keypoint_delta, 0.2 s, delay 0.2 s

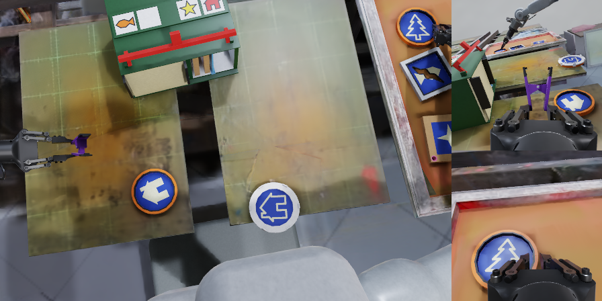R 563 1138 621, -3 72 69, 100 0 4, 20. L -338 1024 257, 91 38 14, 9 17 -98, 30. Camera 1153, 0 97 24, 100 0 0

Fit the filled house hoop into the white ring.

R487458483482500496490499505 L500500500498495529503505471
